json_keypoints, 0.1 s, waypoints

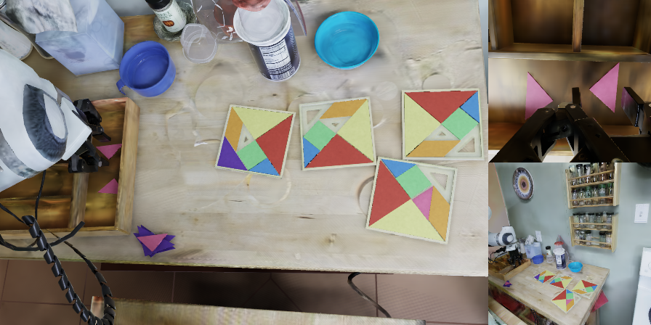R 416 286 37, -1 -1 -100, 99 10 -1, 46. Camera 144 -205 856, 28 24 -93, 7 -97 -23
{"arm": {"points": [417.6, 287.9, 156.7, 383.6, 282.9, 37.1, 449.0, 289.5, 36.3]}}

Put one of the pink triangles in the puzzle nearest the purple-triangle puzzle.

{"arm": {"points": [420.6, 286.5, 142.7, 387.6, 282.3, 22.8, 453.0, 290.7, 22.6]}}
